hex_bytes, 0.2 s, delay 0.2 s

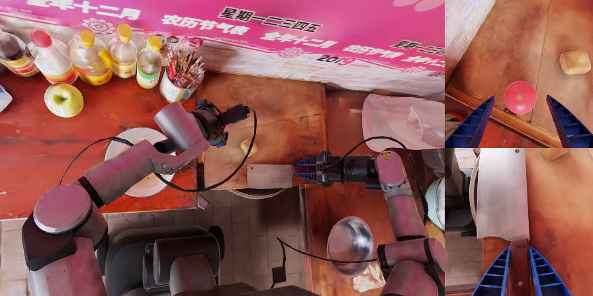R 601 852 28, -53 85 1, 2 -1 100, 28. L 275 796 170, 57 77 28, 43 1 -90, 78. Camera 863, 34 94 10, 94 -34 0

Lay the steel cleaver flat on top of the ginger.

84C7F279C800800800FFF8008008008008008003CA
